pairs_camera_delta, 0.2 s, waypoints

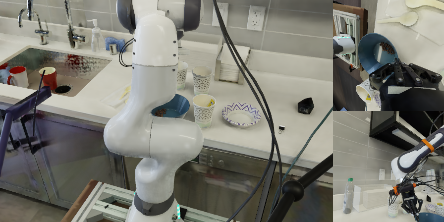R 9 -61 1344, -2 98 19, 7 -19 98, 5. Camera 790, -1 -81 -58

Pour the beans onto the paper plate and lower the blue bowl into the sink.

position x=+0 y=-2 z=+0 grip=-4
